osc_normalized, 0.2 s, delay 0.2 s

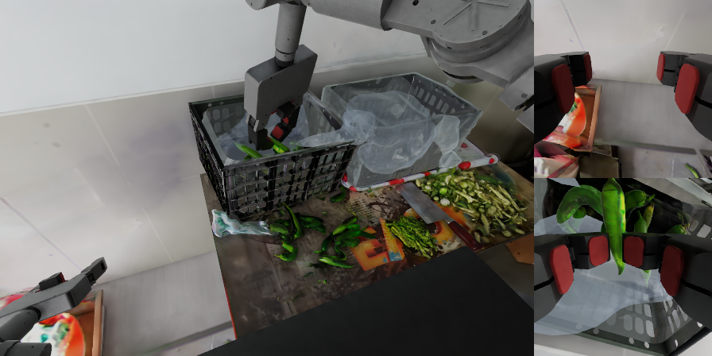R 720 -247 222, 27 0 -96, -34 93 -9, 3. L 704 437 -128, 74 4 -68, 4 -100 -2, 106. Base. Head -20 46. Camera 133 -20 706, 66 -25 -71, -34 -94 0

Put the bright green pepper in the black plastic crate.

[-0.003, 0.001, -0.047, 0.000, 0.000, 0.000, 0.98, 0.000, 0.000, 0.000, 0.000, 0.000, 0.000, -1.00, 0.000, 0.000, 0.000, 0.000, 0.000]
